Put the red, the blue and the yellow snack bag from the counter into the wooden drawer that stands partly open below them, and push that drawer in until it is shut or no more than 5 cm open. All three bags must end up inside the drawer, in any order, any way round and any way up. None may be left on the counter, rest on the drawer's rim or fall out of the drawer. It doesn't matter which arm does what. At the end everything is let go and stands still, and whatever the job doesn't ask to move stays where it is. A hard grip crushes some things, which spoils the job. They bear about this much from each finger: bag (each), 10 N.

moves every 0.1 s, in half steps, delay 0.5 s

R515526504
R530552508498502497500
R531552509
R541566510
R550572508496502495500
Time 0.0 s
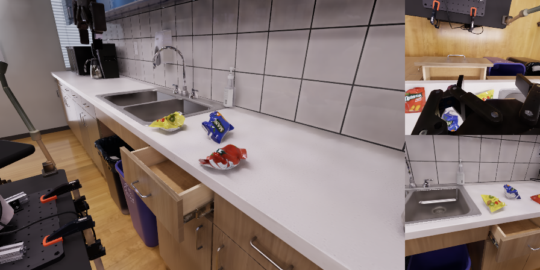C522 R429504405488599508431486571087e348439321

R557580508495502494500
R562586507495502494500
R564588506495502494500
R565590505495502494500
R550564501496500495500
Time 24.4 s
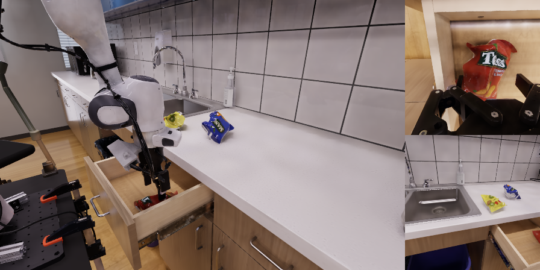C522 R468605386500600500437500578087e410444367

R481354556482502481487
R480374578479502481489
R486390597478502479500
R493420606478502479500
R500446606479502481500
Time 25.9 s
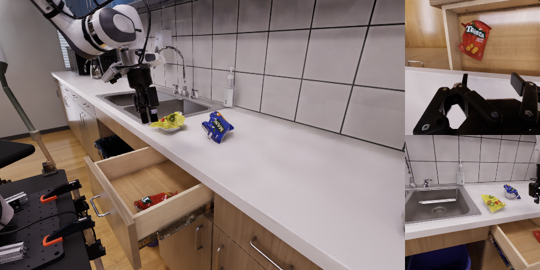C522 R462558417522594472443535574074e385433357

R507508591484498492500
R507510596483498490500
R506506607482500488500
R506510590486500491500
R505514595484500492500
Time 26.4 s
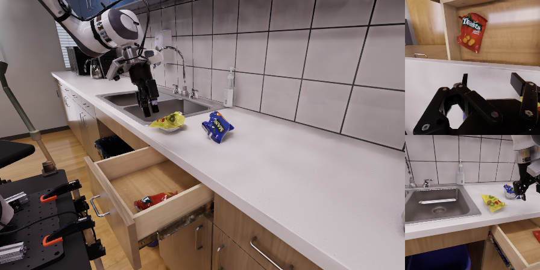C522 R460556431528589464446545571074e388436367

R505516600483498490500
R504516611482498488500
R502518592484498492500
R500526596484500492500
R501532600484500492500
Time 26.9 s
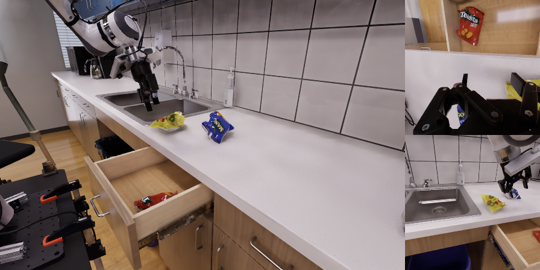C522 R459554444533584457450554568074e390441379

R500534613483500490500
R501534593485500493500
R499542594485500493500
R500544589485500493500
R502544588485500493500
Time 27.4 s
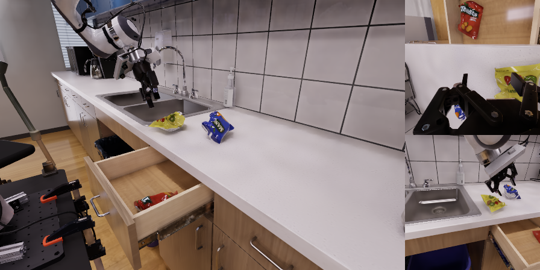C522 R458553457538578450454563563074e391449391

R501544583488498494500
R501546573489498495500
R501544563490498497500
R504540554492500499500
R504536546493498497500
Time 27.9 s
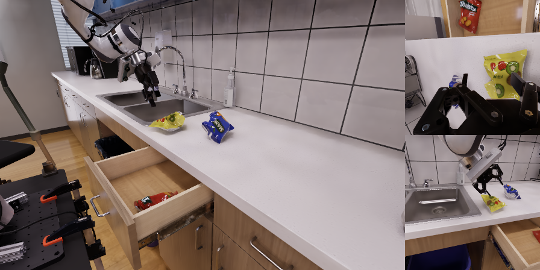C522 R457555470542571443459570558074e392461404

R506534543494498499500
R504534539493498500500
R503534538493498500500
R501536536493496500500
R504534529494496502500
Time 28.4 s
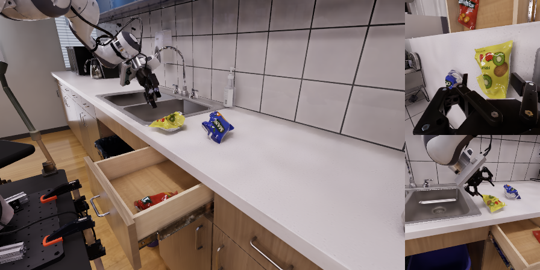C522 R456558478544567440462574555074e392472412

R505532524495494504500
R506528518496494505500
R506526515496494505500
R505524514495494506500
R505526514495494506500
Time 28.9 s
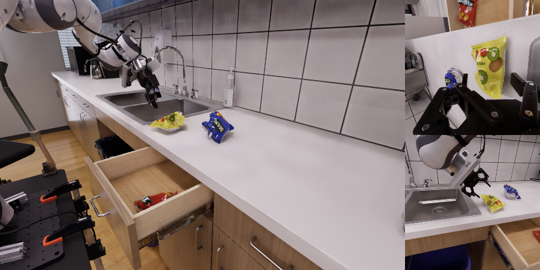C522 R456560482545564438465576554074e392478416

R504524512496496505500
R503518510
R502508506
R501500504
R501494502
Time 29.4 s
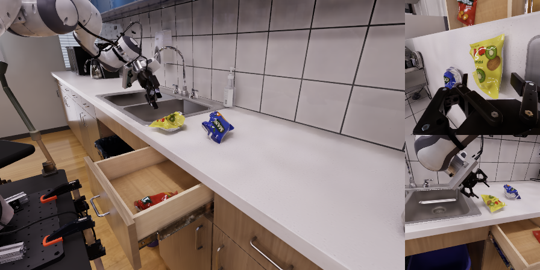C522 R456561483545564438463577553074e392481417

R500494500
hold
hold
R498502497
R498502497
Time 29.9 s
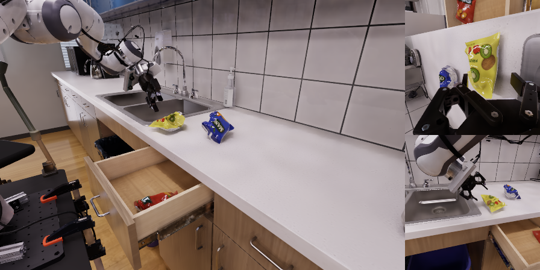C522 R456563485546564438462577551074e392485419

R498502497
R498502497
R498502497
R511518487
R525534480
R535546470
R541552468
R538550467
R533542467
R526532471504498495500
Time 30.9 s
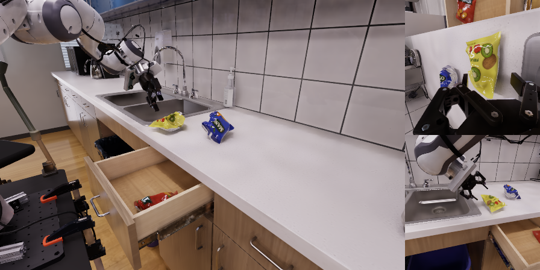C522 R457564483545564437462577551074e393485418

R520524473504498495500
R516516478506500495500
R515510479506500495500
R512502486506500495500
R510498490506500495500
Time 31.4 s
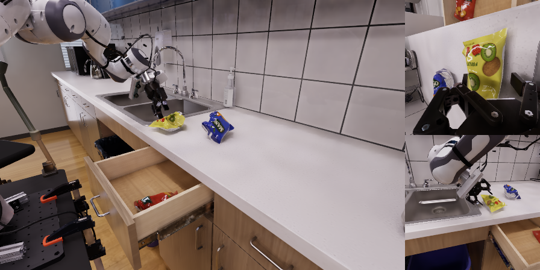C522 R464574477544564436461577550074e396485417

R507498493505498496500
R507502493504498495500
R508504494504498495500
R508504494505500494500
R508506494506500495494
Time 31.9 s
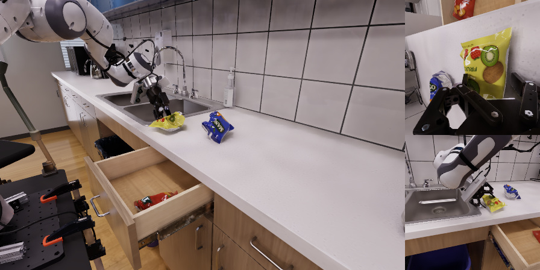C522 R466577474544564437461577550074e397484417

R508506494506500495494
R508506494505500496495
R508504494505500496500
R506504495505500496489
R506504495505500496489
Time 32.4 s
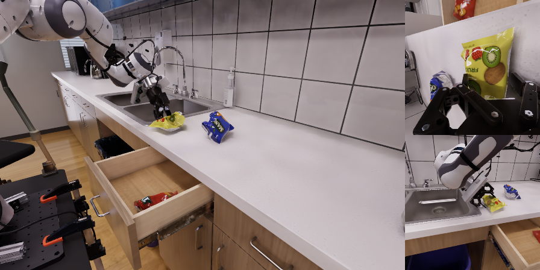C522 R466577474544564437461577550073e397483416

R506504495505500496491
R503504498
R500488497
R499474498
R498446494501498502500
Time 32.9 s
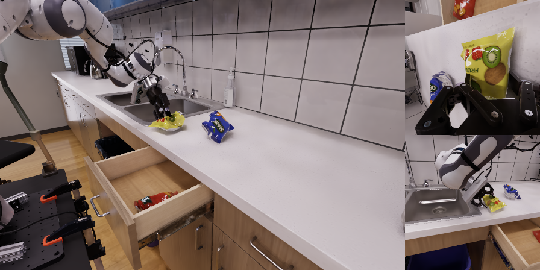C522 R467577473544564437461577551058e397482416

R496422491505498504500
R493404480517498513500
R489398471526496523500
R484400455533496533500
R478406442538496539500
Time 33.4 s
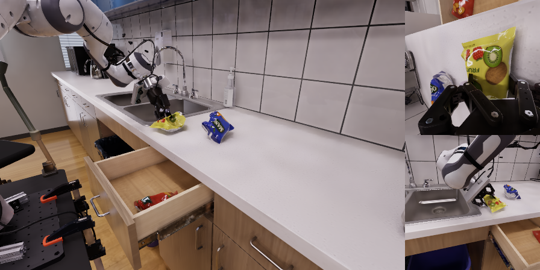C522 R467576472545565438462576552058e397477413

R474432450528496532500
R474458464515498521500
R473484483507496513500
R473502500501496509500
R480506507501498509500
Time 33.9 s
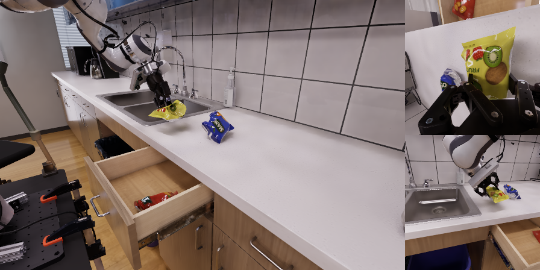C522 R469561469539577450455563563058e397463404

R487502509500498507500
R494496509
R500494507
R503492508
R505492506
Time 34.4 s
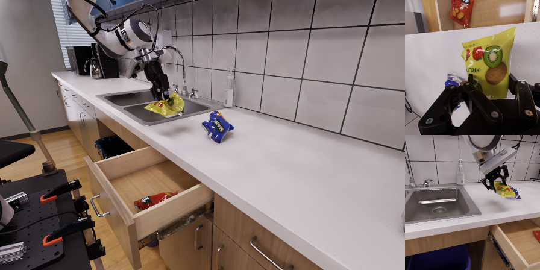C522 R466556464534583456450556567058e396452394

R504494505
hold
hold
hold
hold
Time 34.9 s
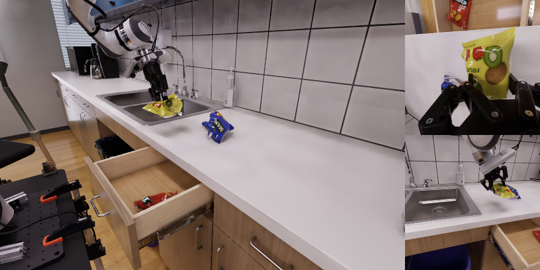C522 R465556465533584457449554567058e396452394

hold
hold
hold
hold
hold
hold
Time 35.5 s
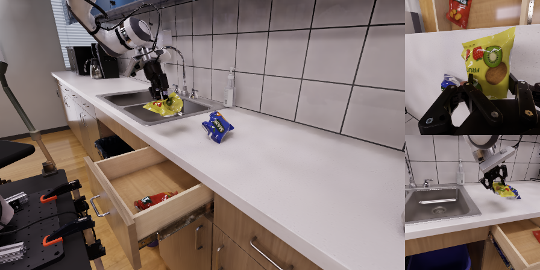C522 R465555465533584457448554567058e397452394

hold
R484502475506500505500
R468504449514500509500
R465504444515500511500
R456500426521498512500
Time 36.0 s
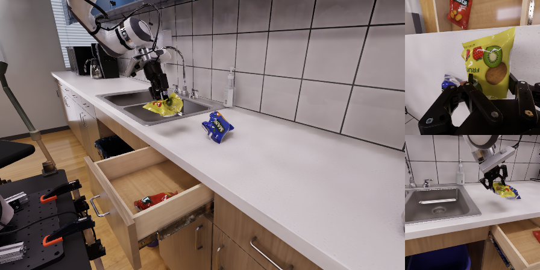C522 R465556465532584456449554566057e397452393

R446498415525496514500
R436500405526494516500
R445498417522494514500
R442498413524496512500
R438500411527496513500
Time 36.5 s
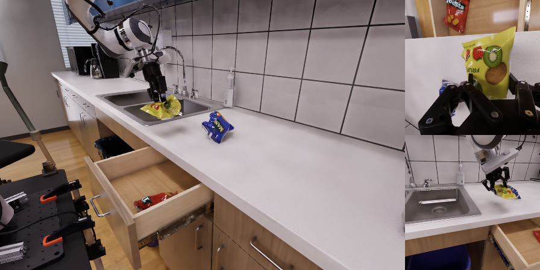C522 R462557461528587459447549569057e396449389

R433504403528496514500
R445502417523496511500
R444508415525496511500
R442516416527496513500
R438524407528496514500
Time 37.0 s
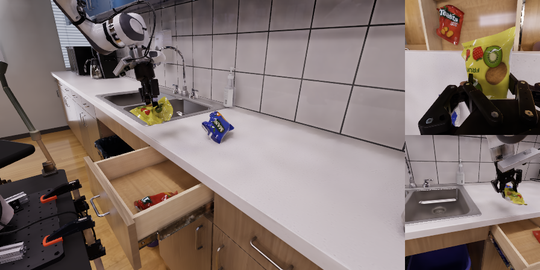C522 R455558449519593470443536574057e391440376

R453520421524496510500
R460536430524498510500
R462554441527498510500
R463574445529498513500
R472560454521498509500
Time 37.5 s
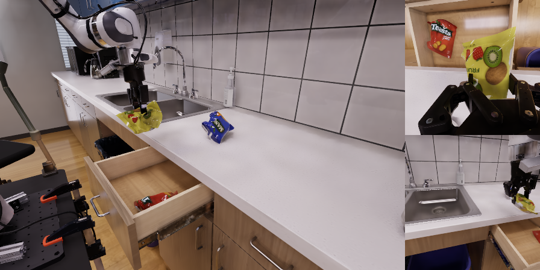C522 R446561437510598481439521576057e386435364

R481566464516498505500
R489574478513498501500
R492592486510500500500
R495580486507500500500
R498586487
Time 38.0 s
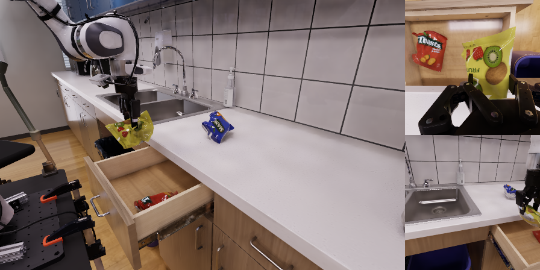C522 R440570428501600494437505578057e384433358

R501588487
R501586487
R501590487
R499584488
R500572493
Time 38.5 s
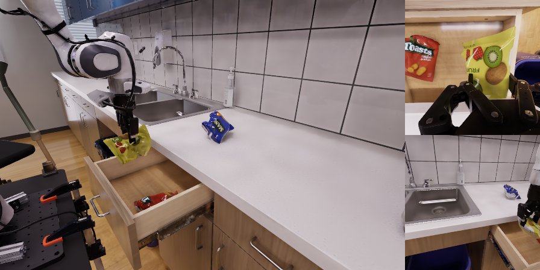C522 R438583427499600498437501577057e388435364

R501562494
R503550498
R506542498
R506534498
R505522496
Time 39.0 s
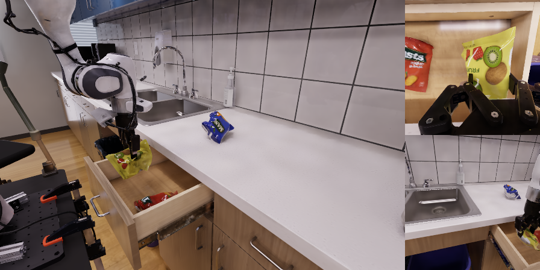C522 R438598425499600498437500577057e395440374

R505518496
R504516495
R504518495
R504520495
R504514495
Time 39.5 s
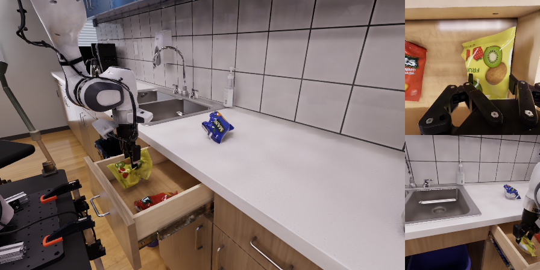C522 R438606426499600498437501577057e400445380

R504510495
R503508493
R503508493
R503506493503500498530
R501504492503500498530
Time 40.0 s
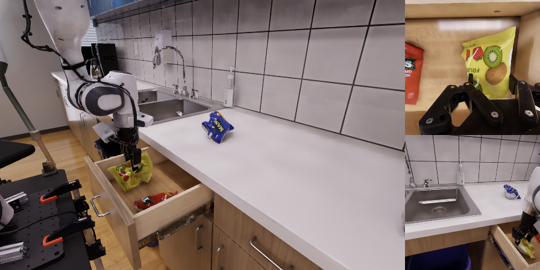C522 R438608426499600498437500577057e401447382

R501504492503500498528
R499500491503500498519
R497496492502500499510
R495492494
R495492494
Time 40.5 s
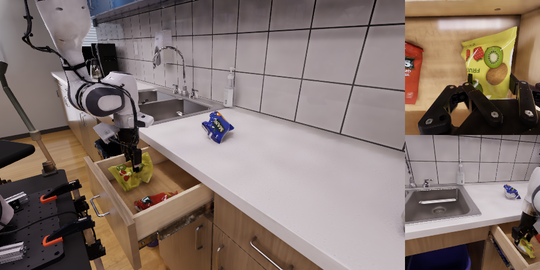C522 R439609426499600499437500577068e402447383

R495492494
R495492494
R496492495
R498490497
R499490498
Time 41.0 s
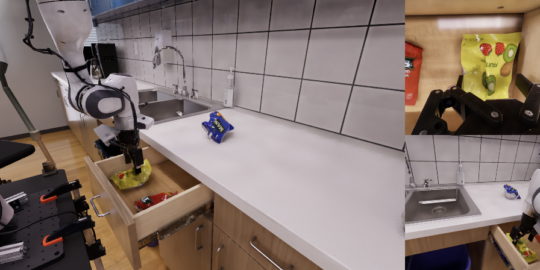C522 R439610426499600499437500577087e403448383

R500492500
R500496500
hold
hold
hold
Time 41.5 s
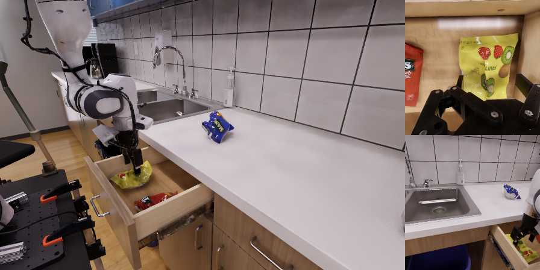C522 R439609425500600500437500577087e402447383

hold
R499478498
R500456500
R499416498
R498382497497500500500
R505354496493496493500
R509338496487494485500
R522338504482494481500
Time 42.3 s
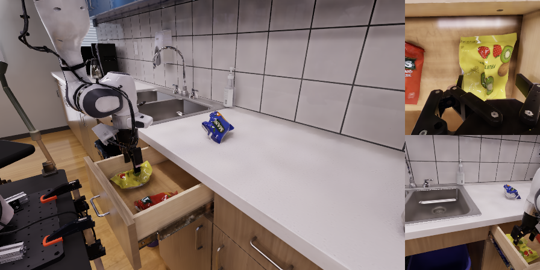C522 R439607425500600500437500577087e400445380

R537344510479494478500
R566360526479494478500
R593378539478494476500
R603410544479496478500
R606440547480498480500
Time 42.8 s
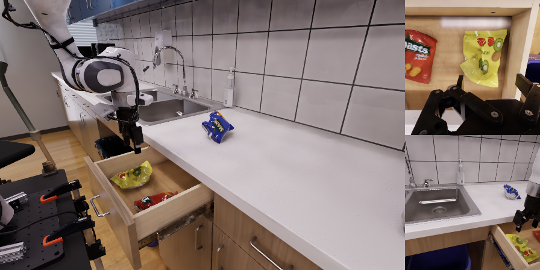C522 R441584427503600496434505575087e391437367

R603460547480498480500
R581484537482500486500
R584492541482500486500
R592494545481498484500
R605490550482498481500
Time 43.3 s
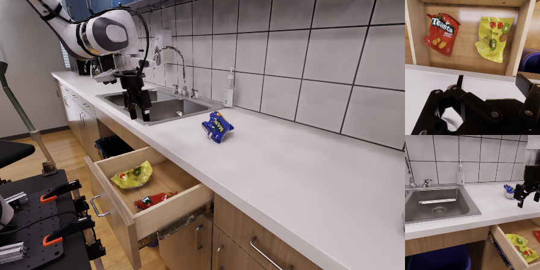C522 R453561432515598488431519570087e385434359

R589494542484500485500
R590494543484500485500
R596492544483498483500
R605488550482496481500
R589492542484496485500
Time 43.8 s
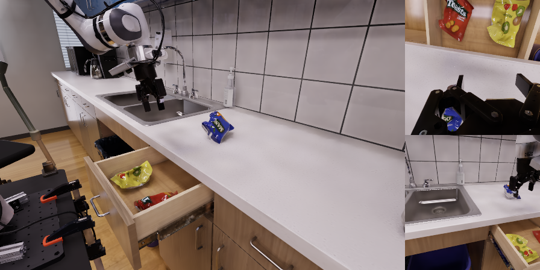C522 R465556438522596482430528566087e389436365

R592498545483496483500
R598502547480496482500
R609504552479494481500
R592506545484496485500
R590514546483496483500
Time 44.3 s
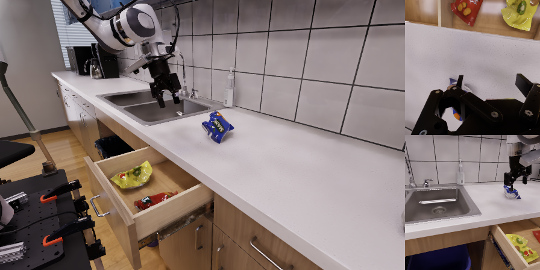C522 R478553444528593477431536563087e394440374

R589518544483496483500
R588518543483494483500
R581518540484494485500
R571518537484496485500
R562516532487496485500
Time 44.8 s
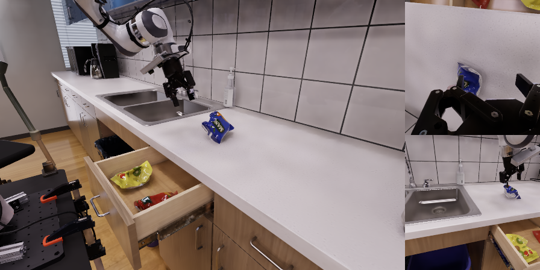C522 R490553450534590473432543559087e400446382

R555514529488496487500
R548510525488498487500
R544508523489498488500
R541508522489498488500
R540508521489496488500
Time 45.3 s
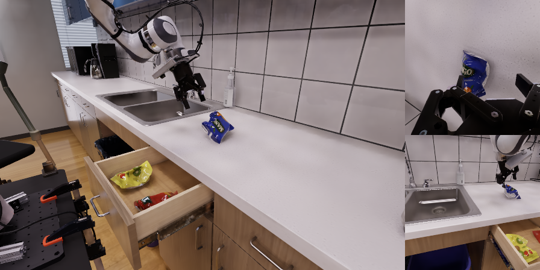C522 R500557455538587469433549555087e405453389

R540508521491496487500
R535506517491498487500
R529504513492498489500
R527500513492498489500
R523498511492498489500
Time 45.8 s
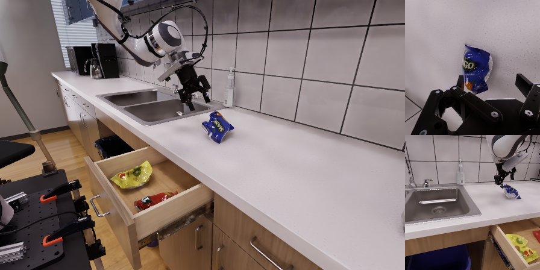C522 R504559457540586468433551554087e407457393

R523498511492498489500
R520500510492498489500
R515502511494500492500
R510502510495502494500
R506502505
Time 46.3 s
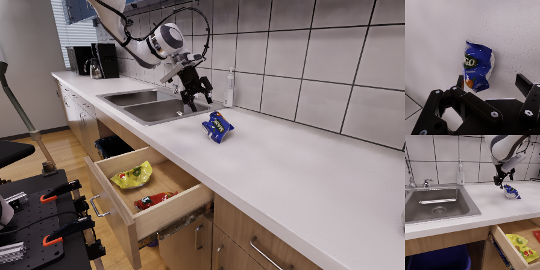C522 R506559458541585467433553553087e408459395

R504500502
hold
R499498496
R498496497
R498498497
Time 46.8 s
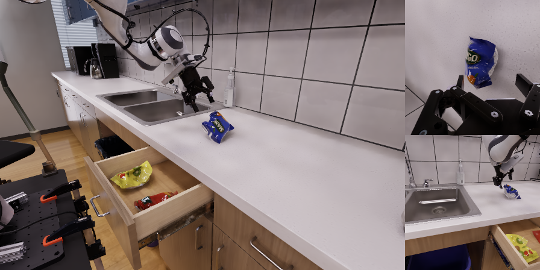C522 R509559460545582465435557550087e408461397

R496498498
R496498498
R496498498
R496498498
R496498498
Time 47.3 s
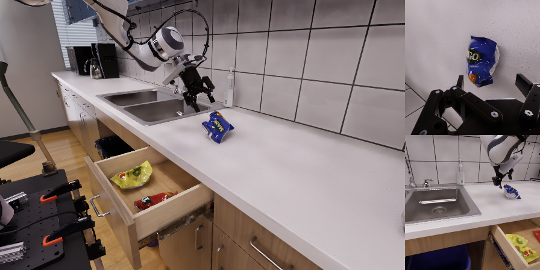C522 R509559460546581464436558550087e409462397

R508516487501504502500
R519532479501508502500
R529550472501512502500
R535566467501514502500
R537572473501512502500
R536572481504510502500
R534564493506506501500
R533560498506502501500
R530552501507500500500
R528548502507500500500
R525540504507500500500
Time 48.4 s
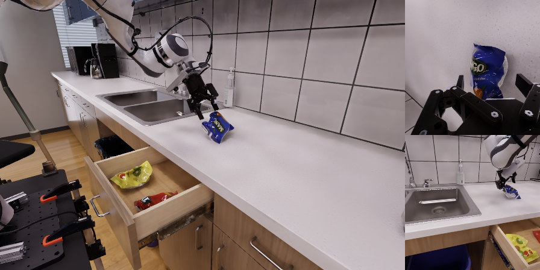C522 R513567452542581459440559554087e412465398

R524536505506500501500
R520528510506498501500
R517522513507498500500
R515520514507498500500
R514518512506498501500
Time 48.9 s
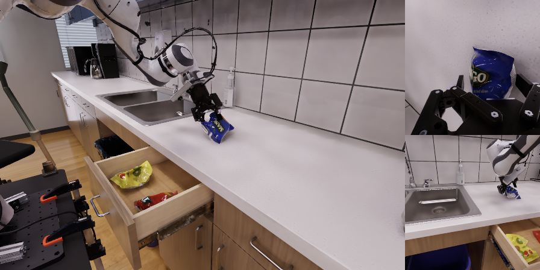C522 R517575449542581458441559555087e415469399

R514518509506498501487
R514518509506498501487
R511516509506500501489
R509514509
R507512510506500501493
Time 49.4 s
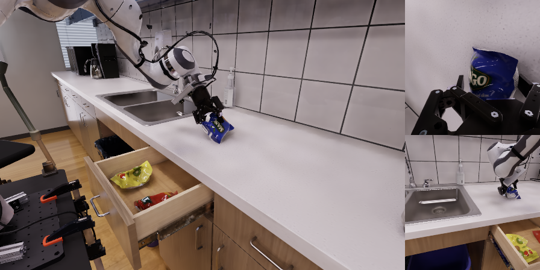C522 R518576448542581458441559555087e416470399

R506510508504500502493
R504508505502500503495
R502506503
R500492500
R497476500
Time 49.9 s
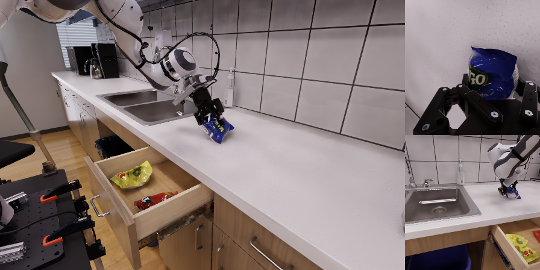C522 R519578449542581460441558556073e416471400

R492448496502498503500
R484424492505500506500
R473404483515504517500
R460392472523506525500
R444392459529508533500
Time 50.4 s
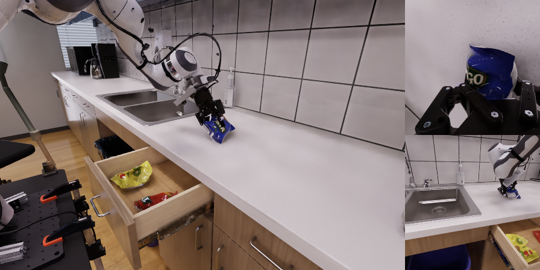C522 R520578450541582461441557557068e417471399

R429398450531508537500
R432426453521504529500
R439454463508502519500
R445480475501498512500
R449494485496498508500
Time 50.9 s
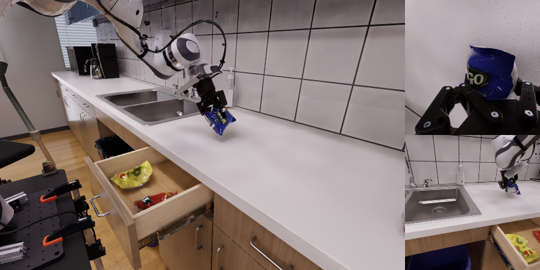C522 R520566451534589470439545565068e416465394

R456498487496498508500
R464492484496498505500
R471488484
R479486485
R489490488
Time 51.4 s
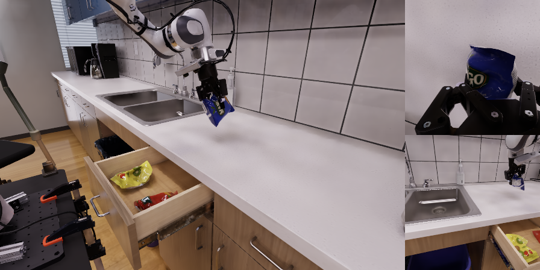C522 R517557447524595479436532570068e415457386

R497496492
R502502496
R506504501
R508504501
R510502503
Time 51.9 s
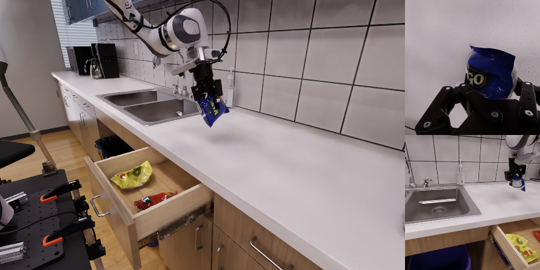C522 R512556446522595478435531570068e414455385

R510502503
R510502503
R508502504
R508502504
R506502505
R506502505
R483504487503502500500
R458504469505502504500
